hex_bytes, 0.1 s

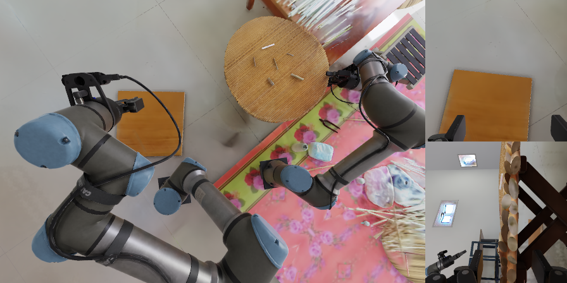R 660 823 419, -98 -3 17, -3 100 0, 54. L -243 527 162, -7 87 50, 99 0 13, 88. Camera 1081, 7 99 7, 100 -7 0

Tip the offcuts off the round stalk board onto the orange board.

7FE80981A800800800DD1800800800800800800000
